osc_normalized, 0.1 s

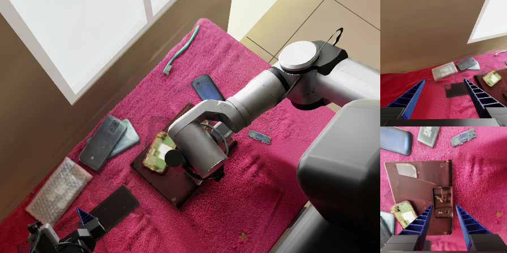R 311 -15 60, 0 -18 -98, -100 3 -1, 60. L 443 322 229, 79 -22 -57, -26 -96 0, 103. Camera 169 193 1183, 20 -22 -95, -76 -65 -1

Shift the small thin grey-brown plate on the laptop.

[0.030, -0.043, 0.022, -0.004, 0.004, 0.124, -0.13, 0.000, 0.000, 0.000, 0.000, 0.000, 0.000, -1.00]
